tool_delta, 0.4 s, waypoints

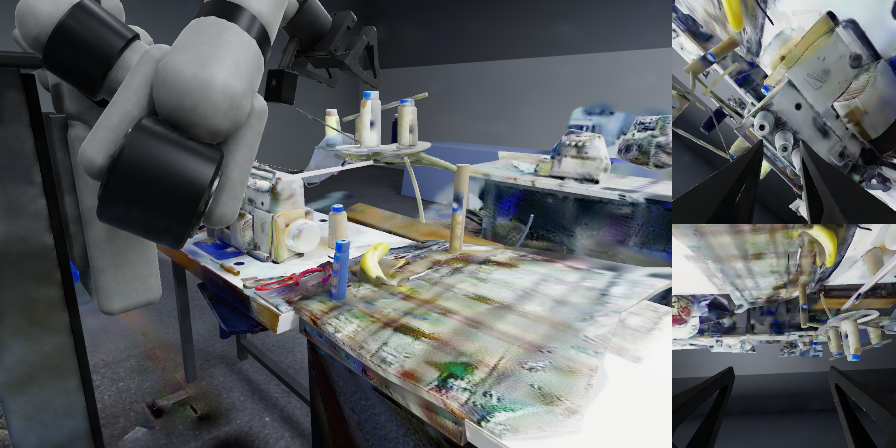R 24 -28 655, 58 62 53, -65 -4 76, 89. L -233 188 1009, 74 53 42, -67 66 34, 34. Camera 388, 0 28 96, 100 0 0

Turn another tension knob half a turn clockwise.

L485504504504497482501
